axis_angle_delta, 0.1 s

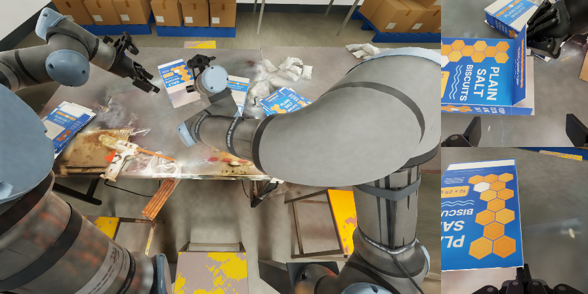R 770 81 128, 69 27 -67, 37 -93 0, 3. L 695 239 205, 27 -55 -79, -89 -45 0, 87. Camera 132 -2 655, 51 -2 -86, -2 -100 1

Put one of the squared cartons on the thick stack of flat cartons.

right position: 0.0 0.1 0.2; rotation: 0.63 -0.77 0.10 0.2; gripper: 0.0
left position: 0.0 0.0 0.0; gripper: 8.7
